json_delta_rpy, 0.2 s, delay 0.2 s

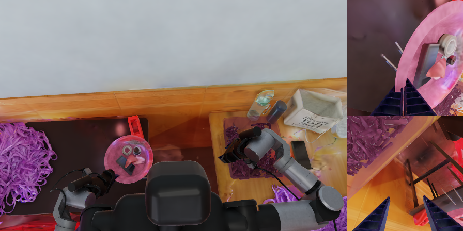R 306 -257 184, 14 24 -96, -77 64 5, 57. L 238 247 105, 47 -32 -82, 69 -45 57, 4. Camera -15 -10 1331, 42 -2 -91, -5 -100 0

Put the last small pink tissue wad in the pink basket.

{"left": {"position": {"x": -4.2, "y": 16.1, "z": 0.6}, "rotation": {"roll": 0.2, "pitch": -0.1, "yaw": 2.7}, "grip": 0.00}}
